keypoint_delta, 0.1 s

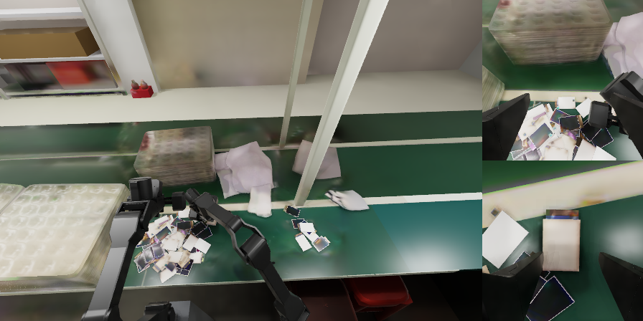R -148 840 438, 6 95 29, 98 -1 -17, 58. L -301 602 403, -7 65 76, 100 2 7, 86. Camera 881, -1 71 70, 100 2 0

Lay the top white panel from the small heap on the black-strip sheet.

R503497496499500500499500500 L500500500
